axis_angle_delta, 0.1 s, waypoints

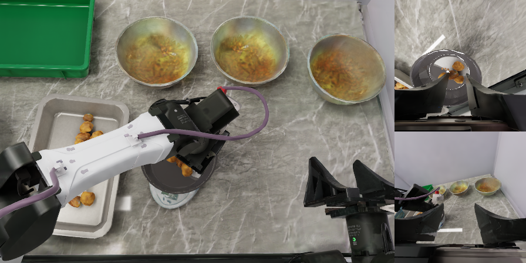R 175 -290 278, 100 2 4, 3 -97 -26, 82. L 253 -66 70, 23 -25 -94, -62 -78 5, 44. Camera 3 -10 848, 37 -8 -93, -2 -100 8

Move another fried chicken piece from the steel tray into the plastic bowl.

right position: 0.0 0.0 0.0
left position: 1.4 4.8 5.8; rotation: 0.16 0.29 0.94 6.1; gripper: 4.5
